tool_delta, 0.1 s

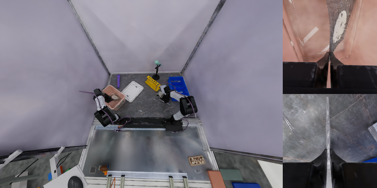R 267 935 402, -17 98 10, 53 1 85, 6. L -383 842 403, 3 89 45, 59 -38 71, 2. Camera 955, -3 87 49, 100 4 0

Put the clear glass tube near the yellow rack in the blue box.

R503502499500501500494 L500500500500500500498
